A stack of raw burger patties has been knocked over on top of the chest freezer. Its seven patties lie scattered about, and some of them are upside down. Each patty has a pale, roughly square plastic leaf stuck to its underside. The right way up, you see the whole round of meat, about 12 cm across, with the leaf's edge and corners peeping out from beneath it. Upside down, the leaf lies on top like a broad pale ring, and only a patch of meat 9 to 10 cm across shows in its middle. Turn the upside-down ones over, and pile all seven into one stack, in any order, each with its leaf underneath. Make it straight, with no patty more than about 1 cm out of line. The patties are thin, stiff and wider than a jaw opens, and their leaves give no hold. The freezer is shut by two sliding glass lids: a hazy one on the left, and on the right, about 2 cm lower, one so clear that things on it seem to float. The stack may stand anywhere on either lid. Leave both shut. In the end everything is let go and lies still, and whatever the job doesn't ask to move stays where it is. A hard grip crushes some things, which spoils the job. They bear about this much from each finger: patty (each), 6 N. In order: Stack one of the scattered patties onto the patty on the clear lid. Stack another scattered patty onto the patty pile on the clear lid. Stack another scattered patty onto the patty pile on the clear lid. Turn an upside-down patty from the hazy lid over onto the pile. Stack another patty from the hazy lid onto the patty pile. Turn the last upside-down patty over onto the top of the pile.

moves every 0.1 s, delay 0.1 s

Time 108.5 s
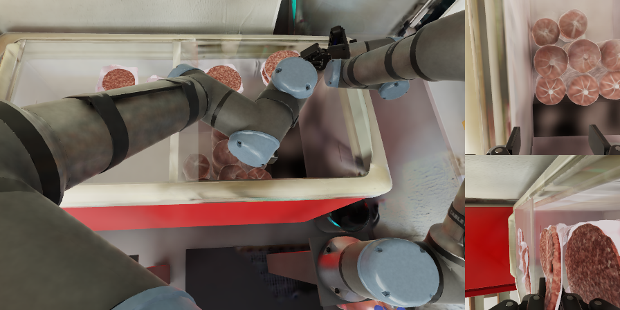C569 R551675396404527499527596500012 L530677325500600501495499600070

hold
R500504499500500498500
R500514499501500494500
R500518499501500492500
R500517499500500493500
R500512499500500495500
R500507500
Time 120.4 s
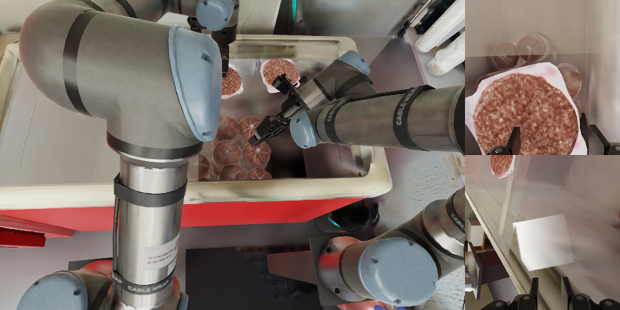C569 R523677328432562461553579531026 L501689397501598482496518598070

L500504493
L500502494
L500502493
L500501494
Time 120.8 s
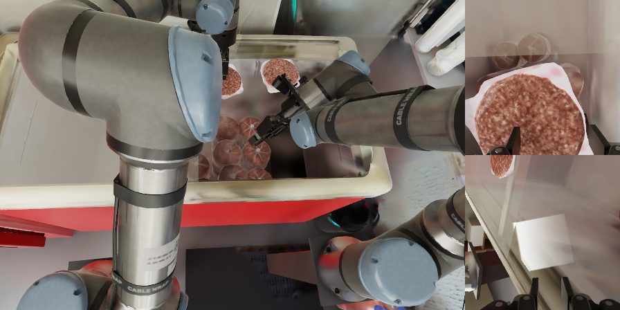C569 R523677328432562461553579531026 L501690396501598482496518598070

L500501494
L500500494
L500500494
L500500492
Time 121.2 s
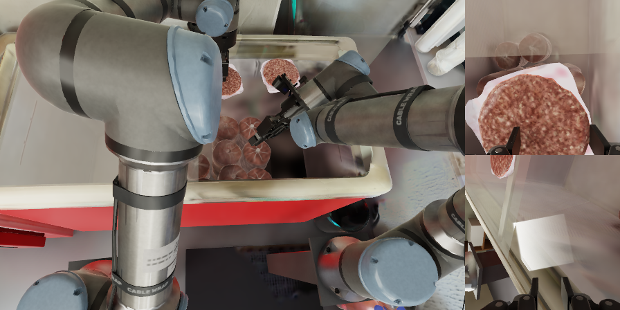C569 R523677328432562461553579531026 L501690394501598482496518598070

L500500491
L500500490
L501500489
L501500488
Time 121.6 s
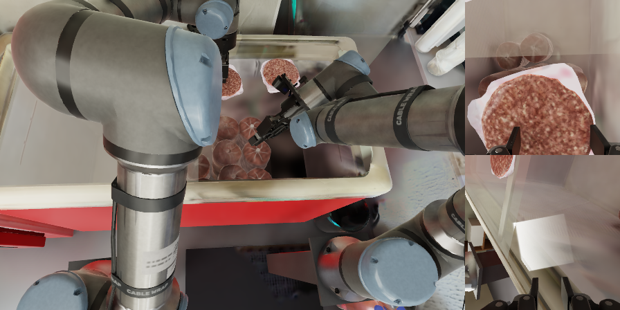C569 R523677328432562461553579531026 L501690392501598482496518598070

L501500486
L501500485
L501499483
L501499482
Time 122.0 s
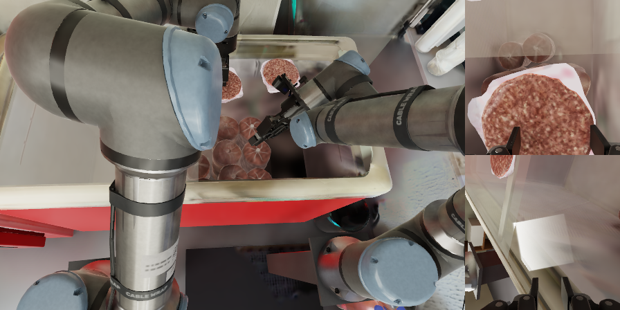C569 R523677328432562461553579531026 L501690389500598482496518598070

L501500481
L501500481
L501500481
L501500480
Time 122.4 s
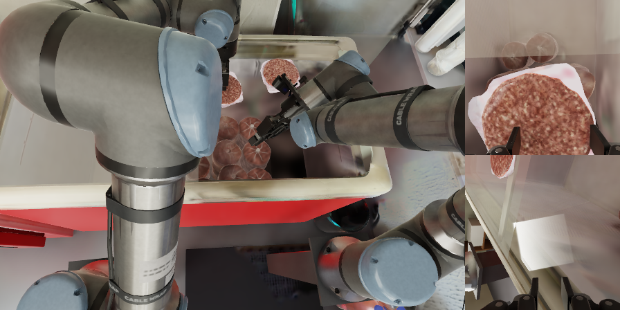C569 R523677328432562461553579531026 L501690385500598482496518598070

L502500480
L502500479
L502500480
L501500480
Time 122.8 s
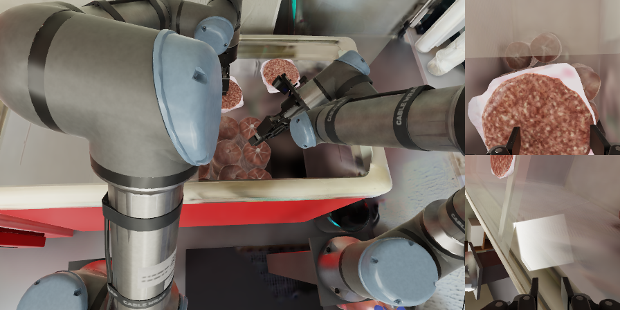C569 R523677328432561461553579531026 L502690380500598482496518598070

L501500480
L501500480
L501500479
L502500479
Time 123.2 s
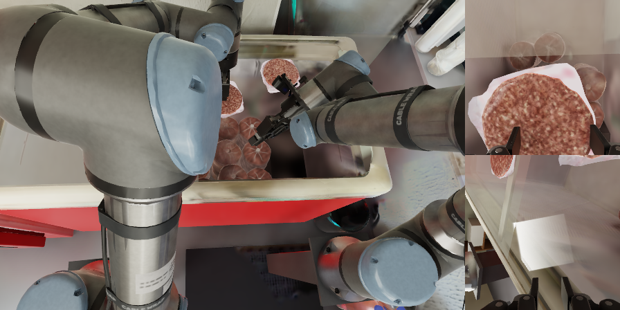C569 R523677328432561461553579531026 L502690375500598482496518598070

L502500479
L502500480
L501500480
L501500485
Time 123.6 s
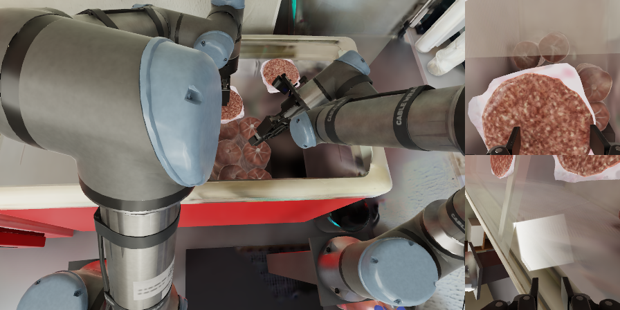C569 R523677328432561461553579531026 L502690371500598482496518598070

L501500485
L501500486
L501500487
L501500487
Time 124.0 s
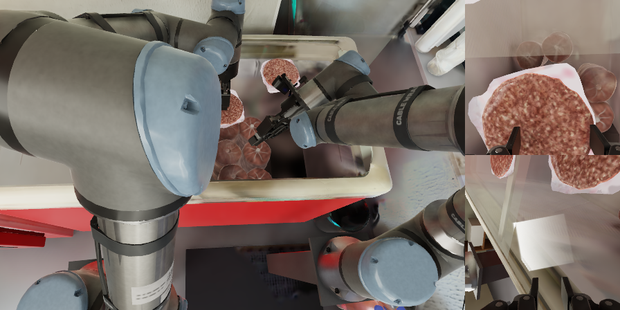C569 R523677328432561461553579531026 L502690367500598482496518598070

L501500488
L501500488
L501500489
L501500490
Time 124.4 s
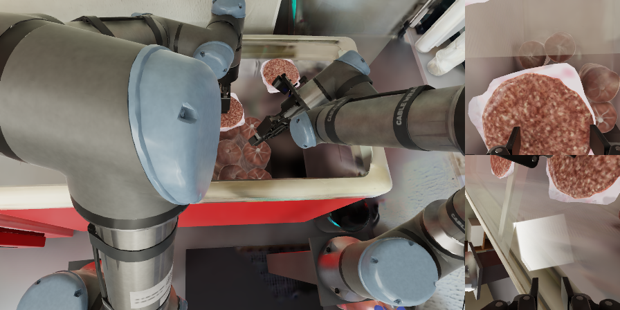C569 R523677328432561461553579531026 L502690365500598483496518598070

L501500491
L501500492
L500500492
L500500493
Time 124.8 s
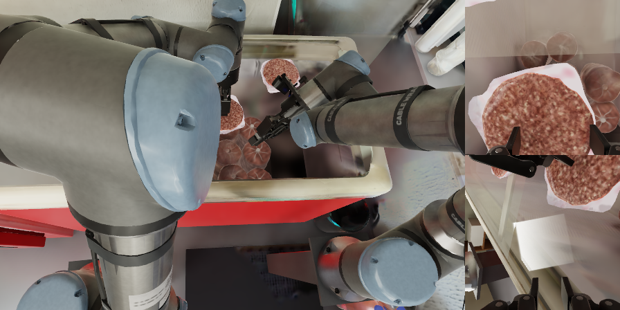C569 R523677328432561461553579531026 L503690363500598483496517598070

L500500494
L500500495
L501500495
L501500495
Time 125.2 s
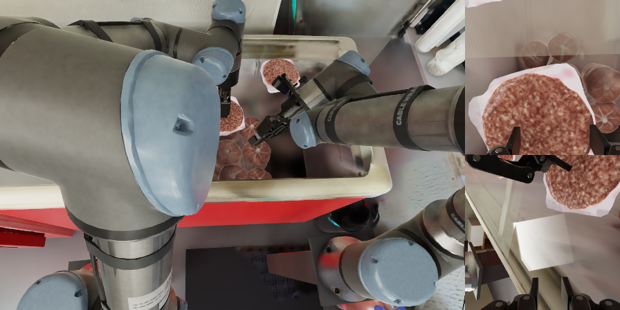C569 R523677328432561461553579531026 L503690361500598483496517598070

L501500495
L501500495
L500500495
L500500495
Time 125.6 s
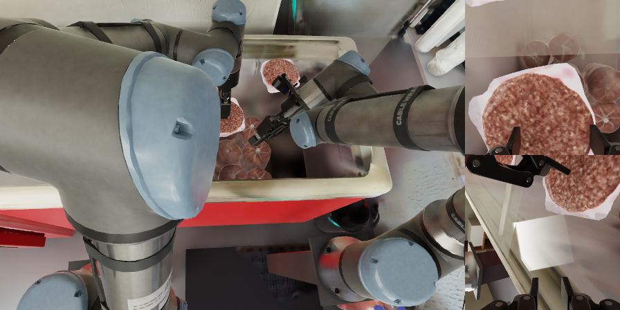C569 R523677328432561461553579531026 L503690360500598483496517598070

L500500495
L500500495
L501500495
L501500496
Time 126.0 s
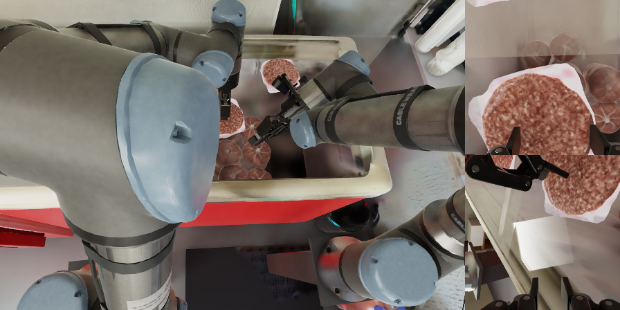C569 R523677328432561461553579531026 L503690359500598483496517598070

L501500497
L500500498
hold
hold
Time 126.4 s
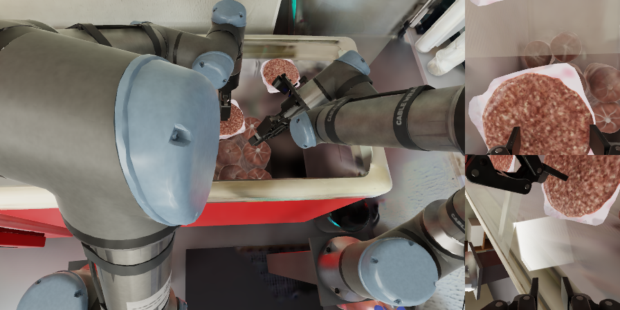C569 R523677328432561461553579531026 L503690359501598482496518598070

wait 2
L499500503
L498500506
L498500505
L498501505
L498502501
L499503499
L499502497
